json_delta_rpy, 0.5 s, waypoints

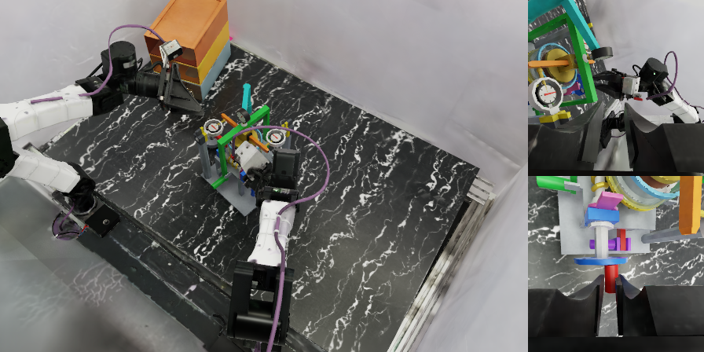R 298 -94 141, 35 65 -67, 93 -16 33, 15. L 294 111 298, 54 -84 -11, -27 -29 92, 26. Camera -167 -423 1105, 42 31 -85, 60 -80 1

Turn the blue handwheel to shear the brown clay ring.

{"right": {"position": {"x": -13.6, "y": 4.8, "z": -2.0}, "rotation": {"roll": 1.1, "pitch": 4.8, "yaw": 0.8}, "grip": 0.09}, "left": {"position": {"x": 0.5, "y": 0.3, "z": 0.1}, "rotation": {"roll": -0.6, "pitch": 0.5, "yaw": -0.2}}}
